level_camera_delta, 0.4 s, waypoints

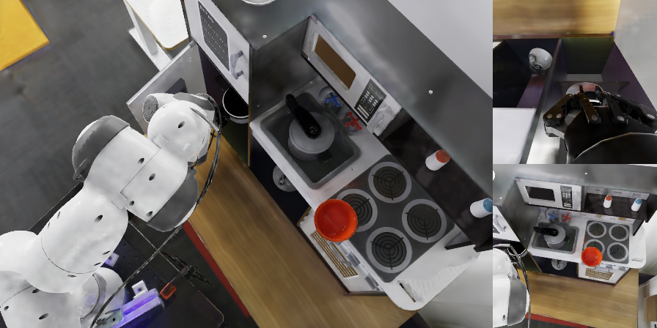R -76 1187 558, 49 81 34, -59 2 81, 33. Camera 1056, 0 95 31, 100 0 0

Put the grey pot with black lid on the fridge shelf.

R537528535500498504467
